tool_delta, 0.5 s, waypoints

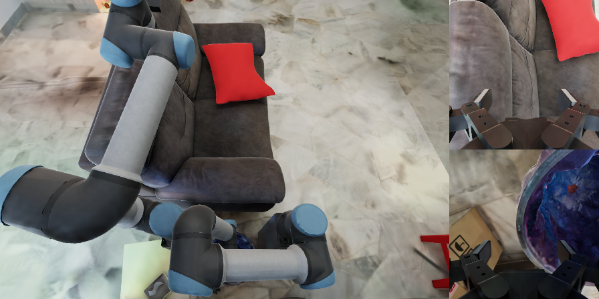R -13 1307 -47, 27 93 -25, 39 13 91, 85. L -246 505 693, -5 88 47, 100 7 -2, 84. Camera 1612, 0 87 48, 100 0 0

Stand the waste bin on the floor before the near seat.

R501496534468500499485 L500500500500500500499
